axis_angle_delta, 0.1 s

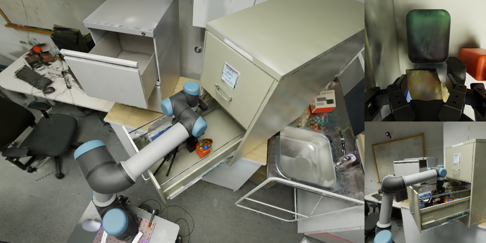R 571 -190 281, -5 0 -100, -59 -81 3, 63. Camera 20 -354 1150, 53 20 -82, 35 -94 0

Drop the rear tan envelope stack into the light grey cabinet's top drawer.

position: -0.1 0.2 -0.1; rotation: -0.65 -0.73 0.20 0.4; gripper: 6.3
